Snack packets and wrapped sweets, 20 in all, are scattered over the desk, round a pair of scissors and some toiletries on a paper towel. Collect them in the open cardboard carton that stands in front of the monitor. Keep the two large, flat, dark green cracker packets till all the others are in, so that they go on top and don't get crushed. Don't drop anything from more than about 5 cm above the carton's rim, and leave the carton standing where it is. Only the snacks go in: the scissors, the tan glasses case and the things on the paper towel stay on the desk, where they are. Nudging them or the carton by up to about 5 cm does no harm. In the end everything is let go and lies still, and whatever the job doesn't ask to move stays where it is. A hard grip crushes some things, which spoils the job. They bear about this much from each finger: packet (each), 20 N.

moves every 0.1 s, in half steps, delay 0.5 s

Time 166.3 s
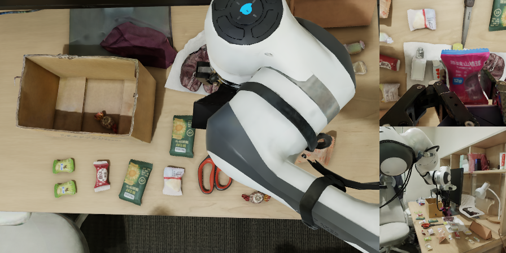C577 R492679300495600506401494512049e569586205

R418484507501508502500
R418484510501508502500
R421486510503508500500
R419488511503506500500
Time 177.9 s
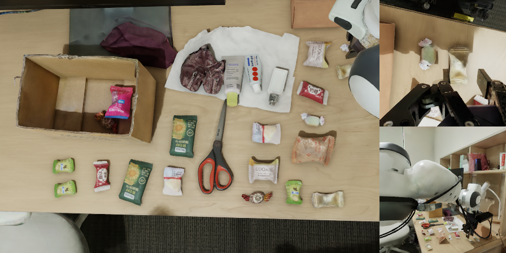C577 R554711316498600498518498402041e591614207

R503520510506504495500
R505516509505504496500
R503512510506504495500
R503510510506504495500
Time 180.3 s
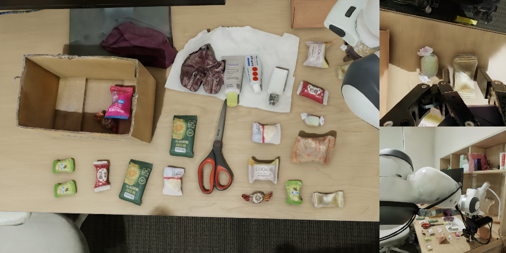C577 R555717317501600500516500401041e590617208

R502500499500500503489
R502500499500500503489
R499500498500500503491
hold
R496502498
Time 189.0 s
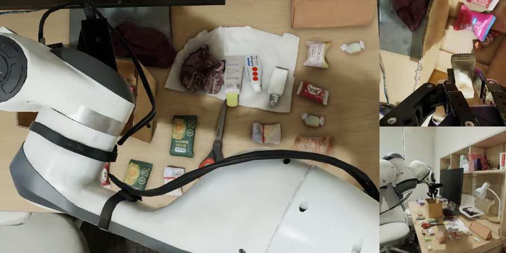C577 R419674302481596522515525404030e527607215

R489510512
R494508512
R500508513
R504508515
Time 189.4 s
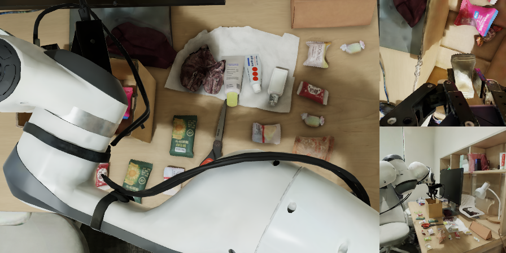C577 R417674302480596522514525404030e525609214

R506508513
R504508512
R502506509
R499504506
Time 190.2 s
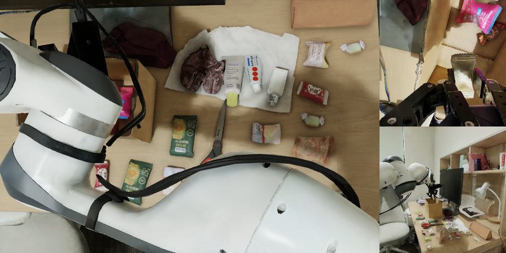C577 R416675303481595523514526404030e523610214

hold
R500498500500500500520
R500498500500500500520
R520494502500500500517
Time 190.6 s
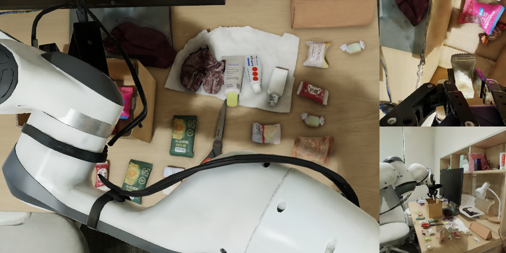C577 R415676303480595524513526404030e523610214

R538488505500500500508
R567482510
R590476510
R598470503
R606470497
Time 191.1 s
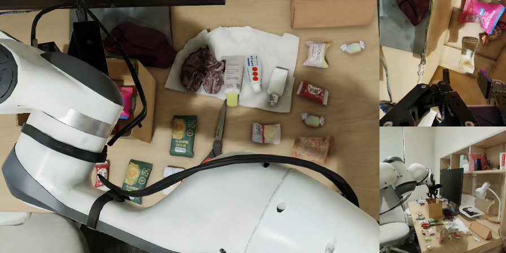C577 R415676304480595524513527404050e524610214

R605470490500494497500
R605474487499492496500
R576480480499490496500
R576486480497490497500
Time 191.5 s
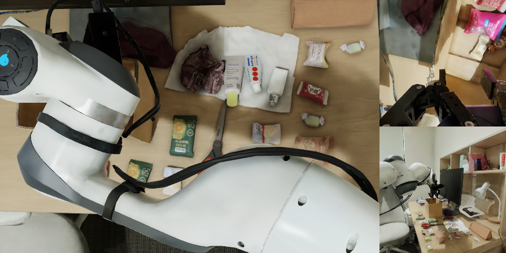C577 R424674308480595525510527404050e530609215

R579492480499490498500
R591494483499490498500
R575492481499490498500
R579498483499490498500
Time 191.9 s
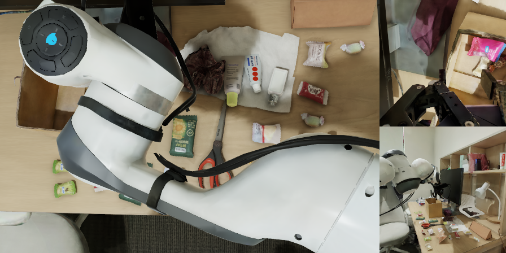C577 R439671312481595525508527404050e541605216

R579502483499490498500
R587508484499490498500
R569502480499490498500
R573504482499492498500
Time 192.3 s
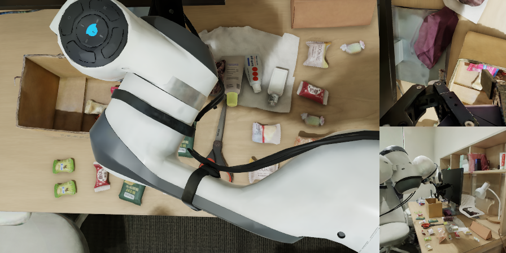C577 R450672314481595525509527404050e550603216

R574508484499492498500
R584512486499490498500
R564506484499490498500
R568508486497490497500
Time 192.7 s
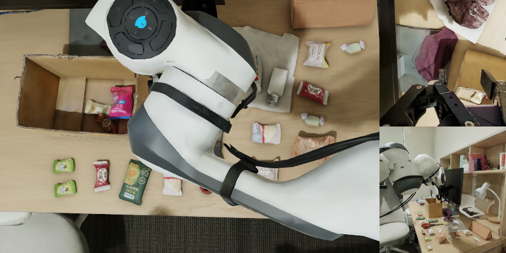C577 R461675315481595525509527404050e558603215

R571512486493490495500
R581518489492492493500
R564514487492492496500
R568516486491492495494
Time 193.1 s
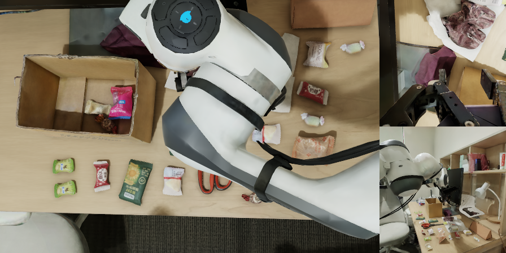C577 R472678317482595525509527404050e565603214

R573518485488490494494
R584522486487490493495
R564514484488492494500
R568516489488492494500
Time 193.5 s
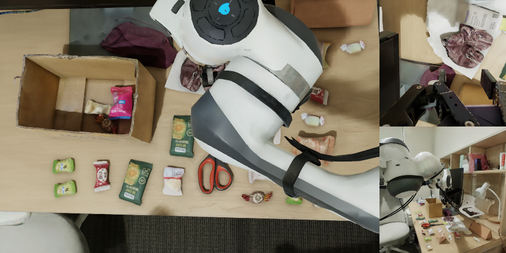C577 R482681319484596524509525404050e570603213

R571516492488492494500
R580520494487492493500
R562514494487492497500
R565514494487492497500
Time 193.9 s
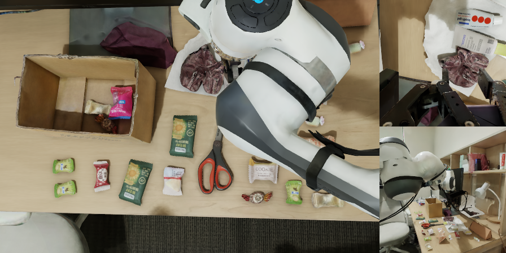C577 R493684320486597521510522403044e574604212

R570516495486492496500
R582520496485492494500
R561514492487492497500
R562514494487492497500
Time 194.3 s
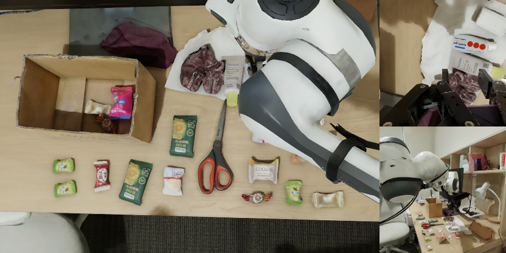C577 R504688322489598518510519402044e576605211

R567516494487492497500
R580520497485492497500
R559512494486492498500
R560514495486492498500
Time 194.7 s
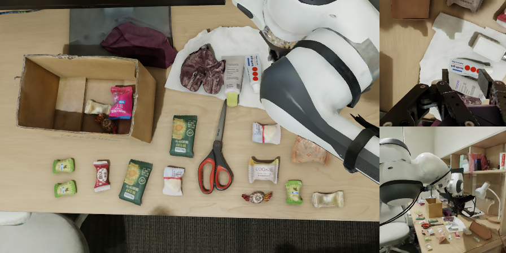C577 R515692323492599514511515402044e578607211

R564516497486492498500
R576520498485492497500
R556514496487492500500
R559516496487492500500
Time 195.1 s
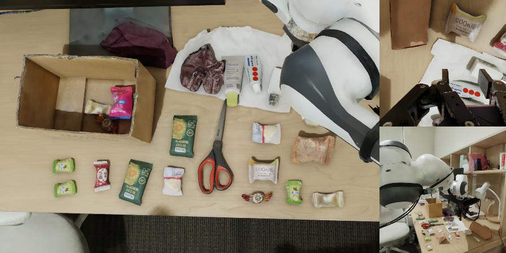C577 R526695325495599511511511401044e580609211

R559518496486492498500
R564518497486494498500
R552516497487494500500
R542514497488492502500
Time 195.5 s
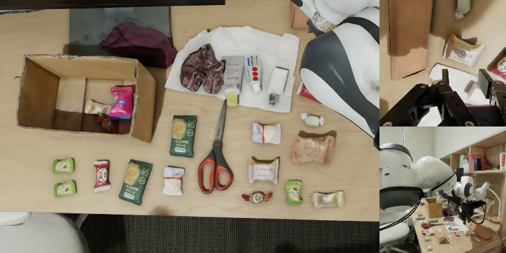C577 R537699327498600508511508401044e581611211

R532510495488492502500
R526508494490492503500
R521506494490492503500
R517504492493492503500
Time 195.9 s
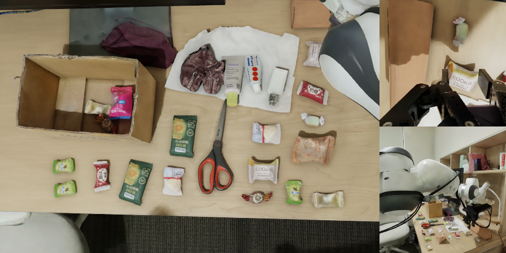C577 R547702328501600505511505401044e581614212

R508502488493494503500
R506502488493494503500
R508502488493492503500
R511502488493492503500
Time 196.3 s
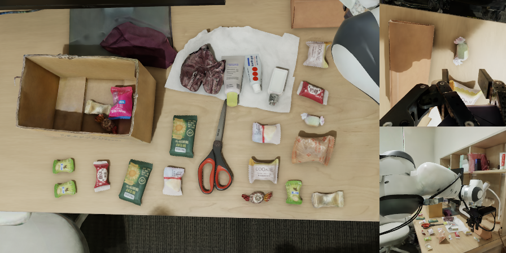C577 R554704329502600503512503401044e581616212

R512504490493492503500
R507502489491494505500
R502502486491494505500
R496500485491492505500
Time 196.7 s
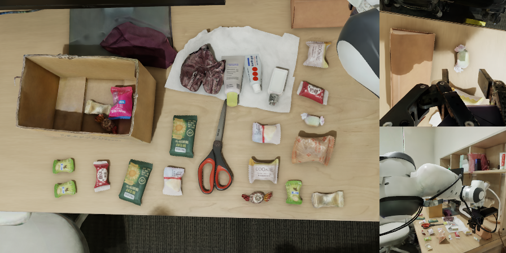C577 R555705330502600503511503401044e580617213

R493498485494492505500
R493498485494492505500
R493496485494492505500
R494496487493494503500
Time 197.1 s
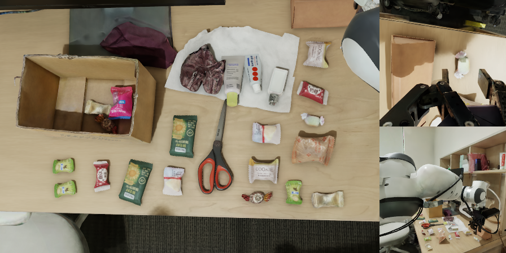C577 R558705330502600503511503401044e580617213

R497496490495496504500
R498496494
R497496497
R499496498
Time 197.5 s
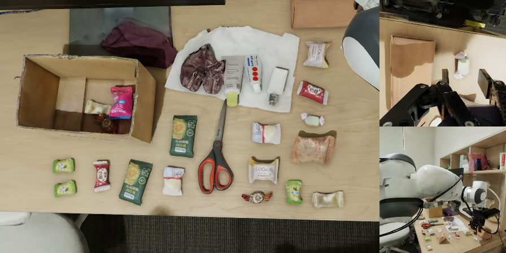C577 R557706329501600501513501401044e580617213

hold
hold
hold
hold
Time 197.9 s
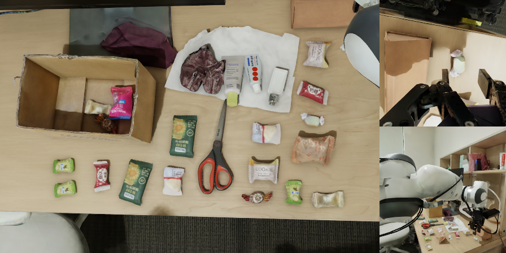C577 R557705329500600500515500401044e580617213

hold
R498520504
R496536508502498499500
R496542511
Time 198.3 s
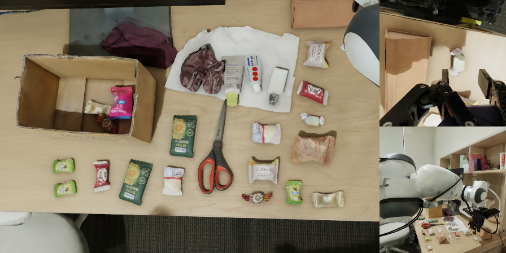C577 R557705329500600500515500401044e580618213

R497548513
R500546516506498498500
R502542519507498497500
R502536522507498497500
R502532522506500495500
R504528520506500495500
R504528520508500494500
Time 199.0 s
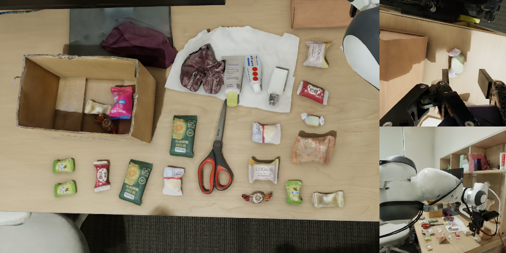C577 R556710327498600498515498401044e580620213

R504524517506498495500
R506522513506498495500
R504518515506498495500
R505516516506500495500
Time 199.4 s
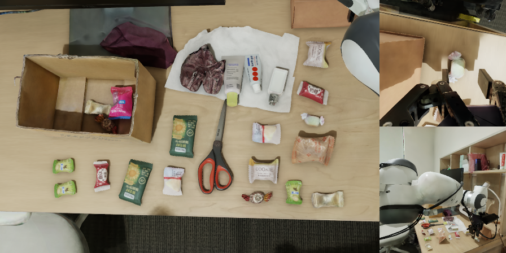C577 R556714327498600497515498401044e580622213

R504514517506500495500
R504512517506500495500
R504512517506500495500
R504512517506500495500
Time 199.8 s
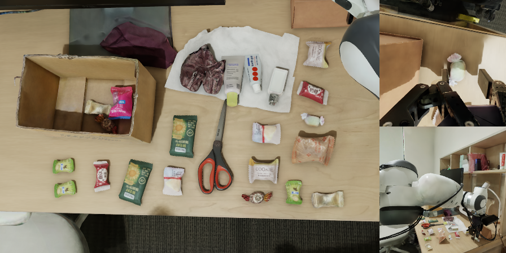C577 R556715326498600497515497401044e580623214

R501510517506500495500
R499508511
R498504507
hold
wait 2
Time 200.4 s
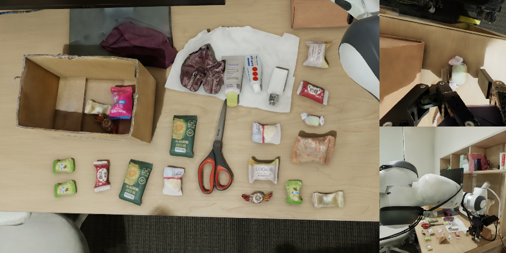C577 R557717328500600499516499401044e579623214

hold
hold
hold
R500500497500500500477
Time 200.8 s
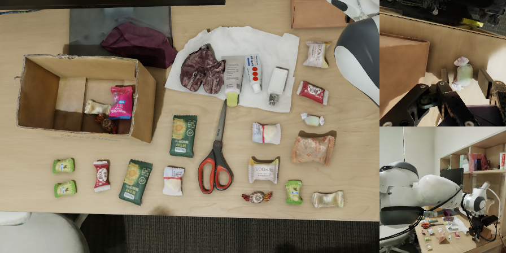C577 R557717329500600500516500401044e579623214

R500500497500500500477
R500500497500500500481
R499500498500500500491
hold
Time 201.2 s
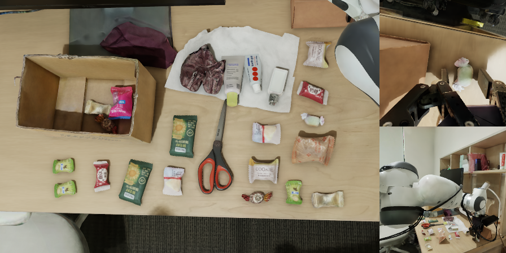C577 R557717329500600500516500401044e579623214

hold
R497490497
R497478497500500503500
R489458493
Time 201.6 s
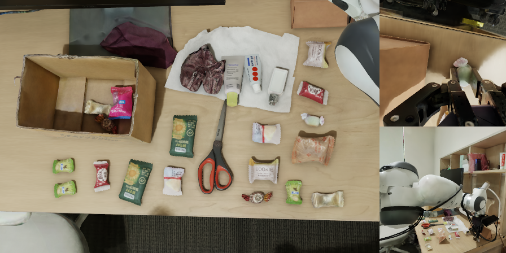C577 R557717329500600500515500401021e579623214

R482436491499500506500
R464412480
R448396467498498507500
R435392455497498505500
R432394444497498505500
R442412444495498504500
R456428445494498502500
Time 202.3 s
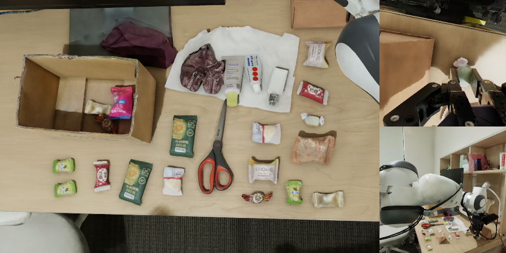C577 R554712330498600502515502401021e579621214

R471446451493500501500
R479458458493500501500
R490470465493500501500
R498476468492500499500
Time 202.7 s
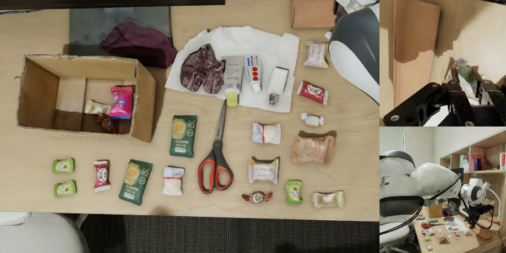C577 R543698329494600505515506401021e581614212

R503480472493500498500
R504480473493498498500
R504480476494498499500
R505480478494498499500
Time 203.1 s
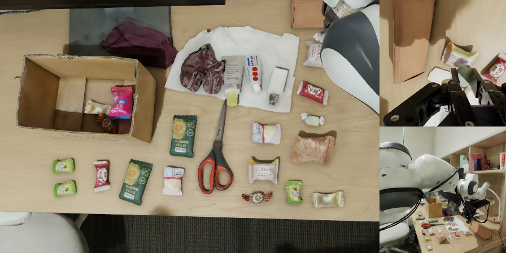C577 R538693326493600505515506401021e582610210

R505480481
R504486486
R501492492
hold
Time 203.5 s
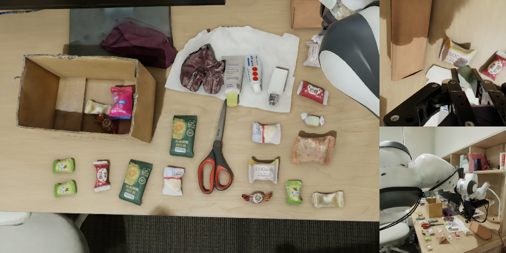C577 R538693325493600504515505401021e583609210

hold
R500504503
R501504504
R501504504
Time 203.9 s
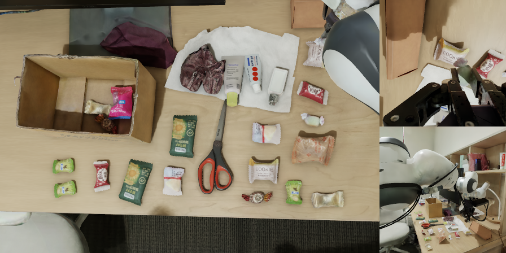C577 R539690322494600502515503401021e583607209

R501504504
R499504506
R498504504
R498504504
R498504504
R498504504
R498504504
R499502506
R499502506
R499500506
R499500506
R499498506
R498498504
